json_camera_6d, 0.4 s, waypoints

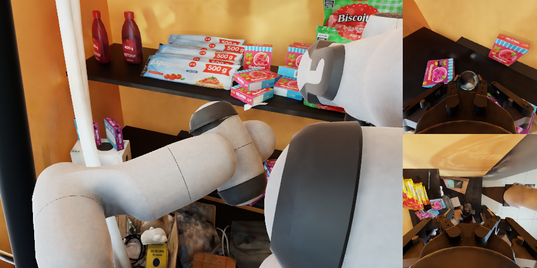R 308 88 763, 0 84 54, -35 51 -78, 85. L 5 64 1412, -15 30 94, 97 -12 20, 44. Camera 1264, 0 -84 -55
{"right": {"position": [0.308, 0.088, 0.763], "rotation": [0.936, 0.190, -0.298, -0.353, 0.511, -0.784], "gripper": 0.085}, "left": {"position": [0.005, 0.064, 1.412], "rotation": [-0.172, -0.946, 0.275, 0.973, -0.120, 0.196], "gripper": 0.044}}

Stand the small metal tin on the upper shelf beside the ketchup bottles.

{"right": {"position": [0.308, 0.088, 0.763], "rotation": [0.935, 0.190, -0.298, -0.353, 0.511, -0.784], "gripper": 0.085}, "left": {"position": [-0.084, 0.074, 1.279], "rotation": [-0.379, -0.902, 0.209, 0.869, -0.269, 0.416], "gripper": 0.032}}
